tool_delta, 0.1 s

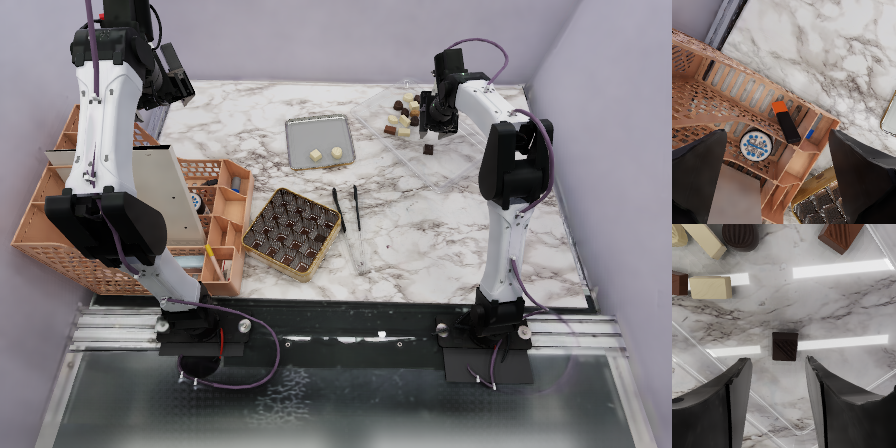R 262 770 703, 0 87 49, 100 2 -4, 42. L -352 546 568, -32 77 55, 87 0 50, 86. Camera 839, 0 88 48, 100 0 0

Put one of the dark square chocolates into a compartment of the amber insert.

R484504525498493500501 L500500500500500500501
